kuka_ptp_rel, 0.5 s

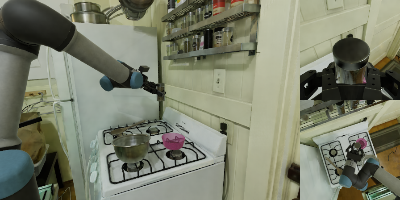R joints -163 -71 101 -146 -146 59, 623 119 297, 48 -71 -51, -83 -56 0, 40. Camera 86 -476 437, 60 77 -21, 79 -62 -4

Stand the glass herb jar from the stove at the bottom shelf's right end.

PTP_REL {A1 -17.14, A2 -11.93, A3 1.90, A4 -6.91, A5 24.52, A6 -26.90}
GRIP(0.1)
